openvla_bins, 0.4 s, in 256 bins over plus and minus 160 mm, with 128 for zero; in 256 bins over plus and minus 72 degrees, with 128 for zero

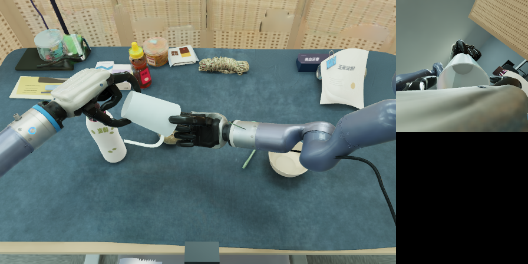R -68 -30 623, -83 -34 -45, -43 -15 89, 85, tips -17 77 136, -23 148 143, -35 75 101, -46 77 80, -64 76 77. L -138 -54 589, 83 32 45, 28 -95 15, 59, tips 4 84 132, 18 134 147, 28 73 100, 37 82 77, 52 86 66. Camera 715, -1 -57 -82

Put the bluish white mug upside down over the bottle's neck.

136 130 132 128 128 128 242 128 128 128 128 128 128 128 128 128 128 128 128 128 128 128 124 126 126 128 128 128 101 128 128 128 128 128 128 128 128 128 128 128 128 128 128 128
